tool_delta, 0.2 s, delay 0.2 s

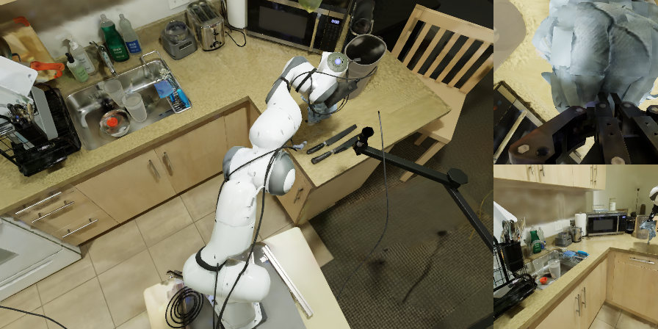R 306 1052 912, 4 89 46, -81 30 -50, 6. Camera 1306, 0 89 46, 100 0 0

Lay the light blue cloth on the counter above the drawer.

R511492571512496498494
